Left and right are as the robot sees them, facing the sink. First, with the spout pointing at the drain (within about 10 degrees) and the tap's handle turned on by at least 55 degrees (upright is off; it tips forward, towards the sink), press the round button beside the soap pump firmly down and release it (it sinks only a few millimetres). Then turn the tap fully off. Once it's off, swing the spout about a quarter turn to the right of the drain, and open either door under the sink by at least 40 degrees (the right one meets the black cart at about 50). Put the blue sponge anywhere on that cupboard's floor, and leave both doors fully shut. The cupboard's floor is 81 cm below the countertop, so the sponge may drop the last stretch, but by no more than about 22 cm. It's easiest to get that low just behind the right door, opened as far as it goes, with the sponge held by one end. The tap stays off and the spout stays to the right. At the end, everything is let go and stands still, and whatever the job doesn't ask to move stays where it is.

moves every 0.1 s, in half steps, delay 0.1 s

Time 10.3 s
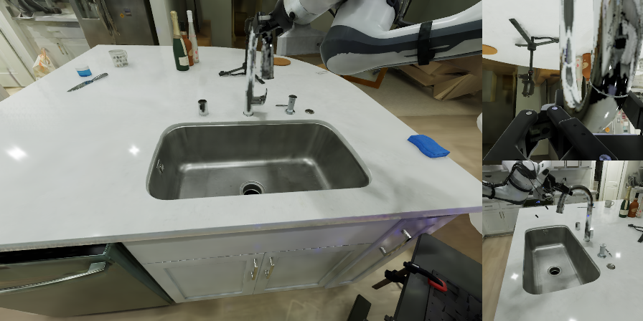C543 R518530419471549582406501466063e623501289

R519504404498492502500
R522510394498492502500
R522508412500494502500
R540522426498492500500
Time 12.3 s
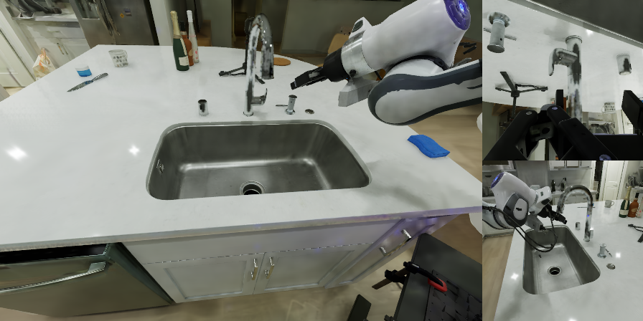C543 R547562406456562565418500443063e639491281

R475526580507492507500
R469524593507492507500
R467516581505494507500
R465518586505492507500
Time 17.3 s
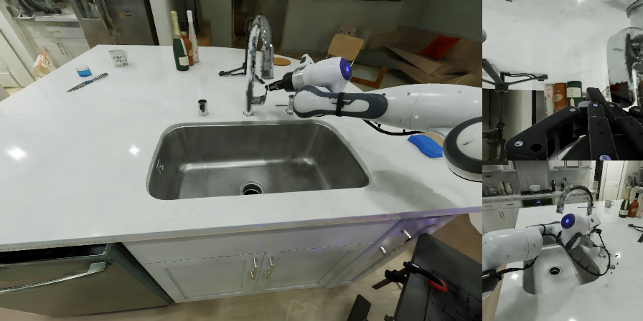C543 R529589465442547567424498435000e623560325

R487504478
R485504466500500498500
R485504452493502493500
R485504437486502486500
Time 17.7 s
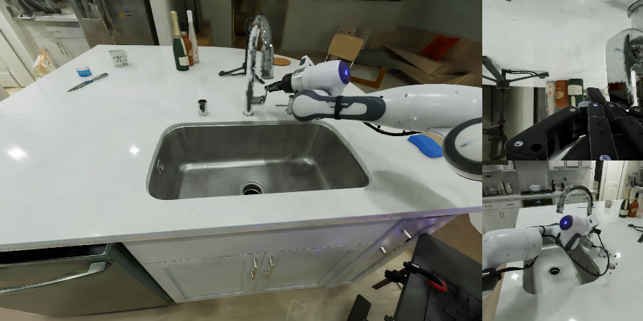C543 R529589464443545569423499436000e623558325

R486508429479504483500
R488510425479504483500
R488512427478502485500
R490514439482502488500
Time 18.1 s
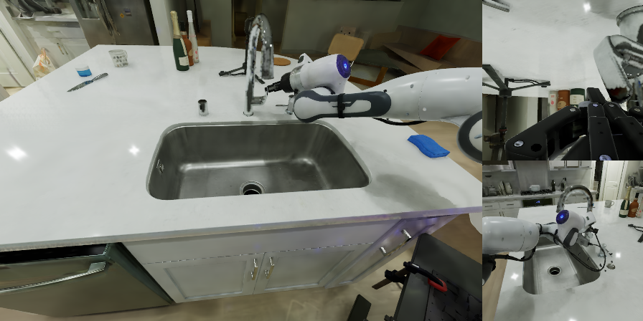C543 R528590460448552567421500438000e623549323

R495516446484502490500
R504522457486502490500
R511528464486504488500
R513528466486504488500
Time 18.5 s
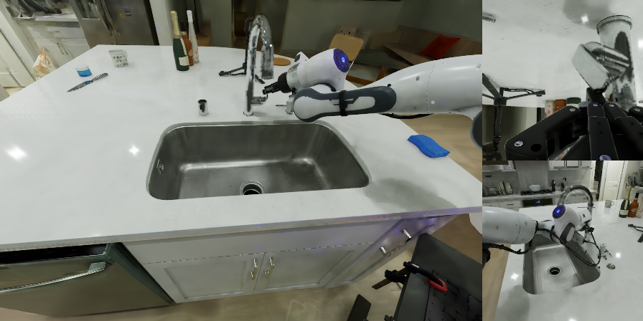C543 R526590454450557565421500439000e623543322

R513528466486504488500
R514526470486504490500
R513522474489504491500
R513518478491502493500
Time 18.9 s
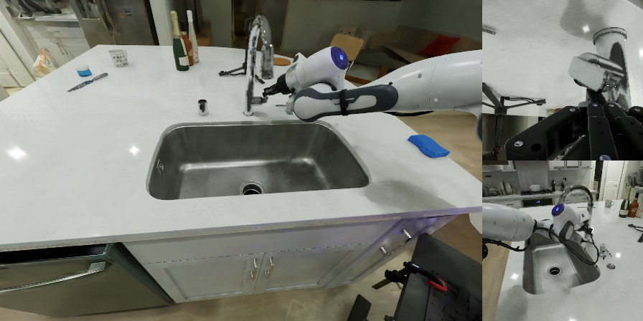C543 R526592452452561563420500440000e622541321

R513514480493502495500
R514514482493502495500
R512514482493502495500
R512512482494502497500
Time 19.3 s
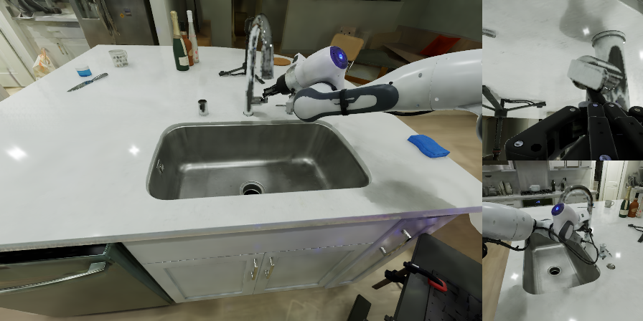C543 R526592452453562562420500440000e622540320

R512512484494502497500
R510514484
R507514489
R501512492
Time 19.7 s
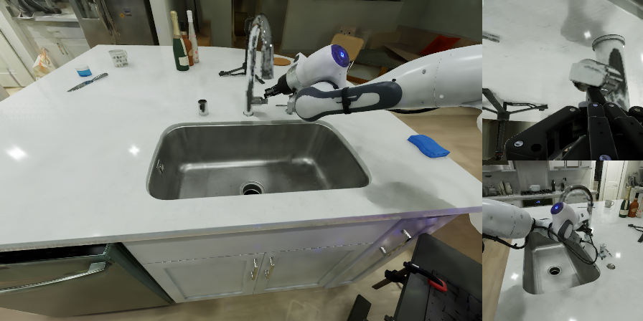C543 R528593451454564562419500441000e623537320

R497508496
R494504499
R494500503
R494498503
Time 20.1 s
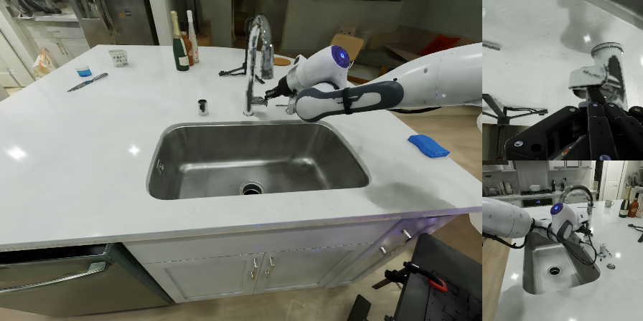C543 R528594449455565561419499441000e623536319

R494496503
R494496503
R494496503
R494496503
R497496505
R497496505
R497496506
R497496506
R518460496498504500500
R539424487494510499500
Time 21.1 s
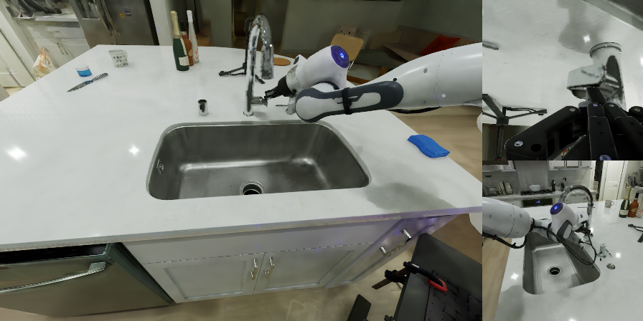C543 R528594449455565561419499441000e623535319

R568428480486518502500
R595444473480526505500
R603472468481526507500
R612498464479528509500
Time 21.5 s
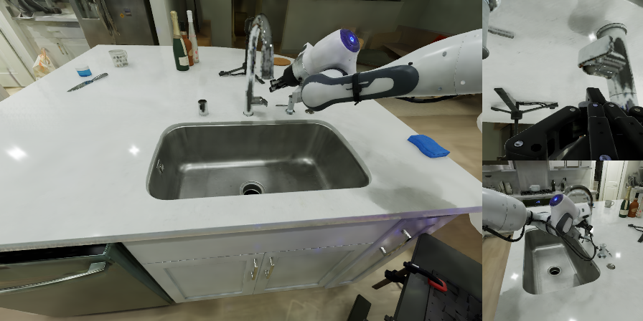C543 R534584450457566562415494448000e625529317

R614510460479530511500
R602512462481528511500
R600512466482530513500
R601512472482530513500
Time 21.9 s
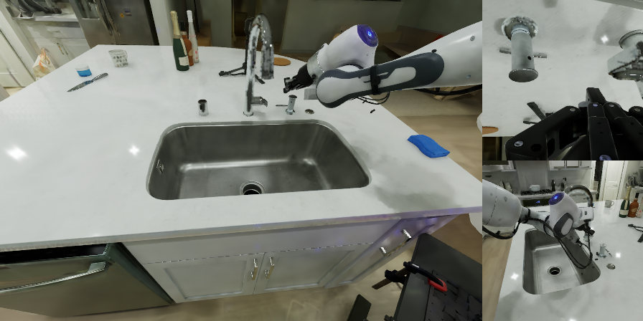C543 R548585449463570561409486461000e630520314

R586510476486526512500
R585516488486528512500
R584522496486532514500
R568520499488528514500
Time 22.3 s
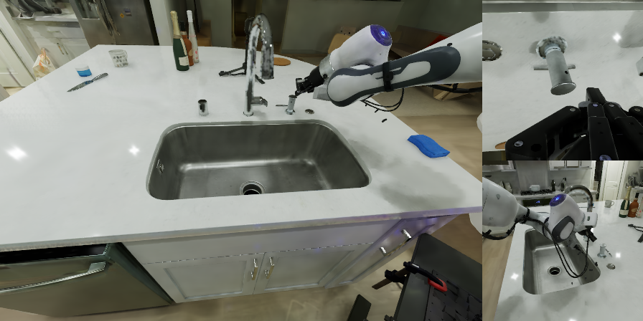C543 R561588449468573560405478477000e634516312

R566526511488528514500
R564530523488530514500
R556530527489528512500
R554540537488528512500
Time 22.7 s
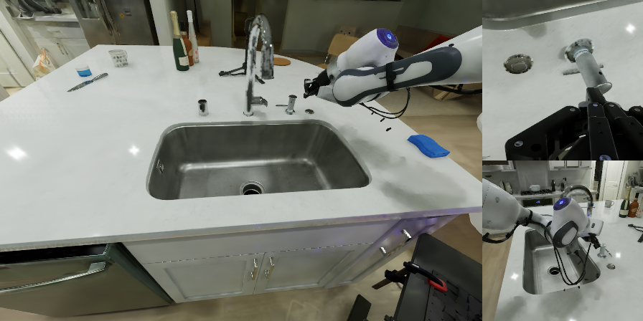C543 R572591452472575560405471493000e635516312

R547544546488528512500
R540542553488528512500
R524532545493520509500
R518528542495518509500
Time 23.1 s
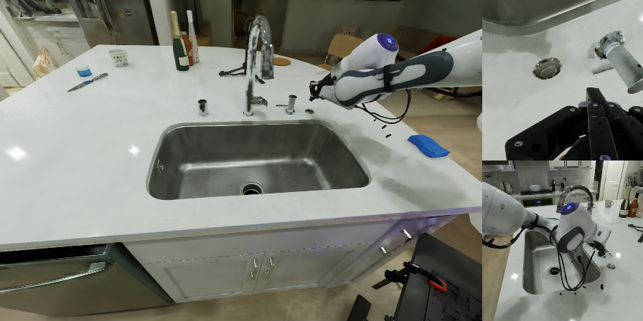C543 R580597457477577559406466508000e635520315

R513526537495516509500
R513524535495514507500
R512522531495512505500
R510518527495510505500
